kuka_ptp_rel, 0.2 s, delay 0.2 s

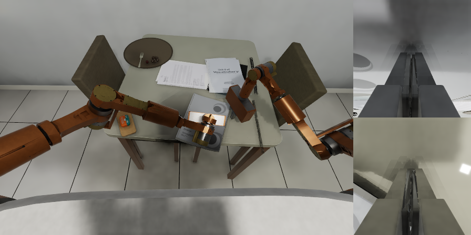R joints 132 -78 -105 -74 33 106 101, 545 -294 14, -1 1 -100, -95 -30 0, 0. L joints 16 115 18 -51 -44 61 78, 537 -145 22, 57 -11 -82, 18 98 -1, 0. Base. Head 0 56. Camera 76 3 736, 55 -1 -84, -2 -100 0

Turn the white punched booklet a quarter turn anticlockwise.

R: PTP_REL {A1 0.75, A2 -0.30, A3 -0.49, A4 0.96, A5 0.00, A6 -0.29, A7 -1.01}
L: PTP_REL {A1 0.21, A2 -0.75, A3 -0.01, A4 -3.32, A5 1.33, A6 1.86, A7 -2.13}
